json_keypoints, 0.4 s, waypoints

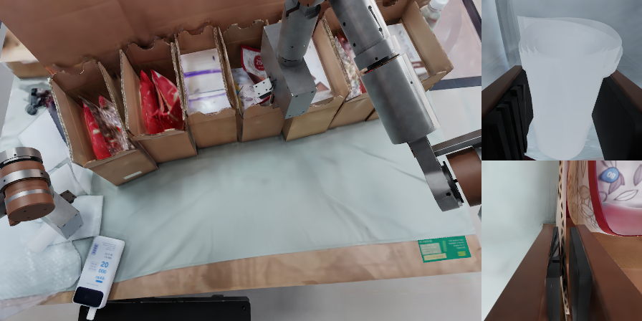R 571 -293 183, 0 0 -100, 96 28 0, 4. L 345 218 44, -20 32 -93, -61 -78 -14, 29. Camera 256 -203 732, 31 -1 -95, -2 -100 1
{"right": {"points": [571.2, -293.1, 303.2, 559.7, -296.3, 183.2, 583.1, -289.5, 183.2]}, "left": {"points": [368.3, 179.8, 155.2, 329.6, 199.0, 40.7, 359.4, 237.1, 47.4]}}

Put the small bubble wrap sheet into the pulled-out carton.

{"right": {"points": [562.3, -295.3, 310.4, 551.5, -298.2, 190.4, 572.2, -292.2, 190.3]}, "left": {"points": [366.0, 182.0, 175.8, 332.8, 199.1, 59.8, 359.3, 230.9, 64.4]}}
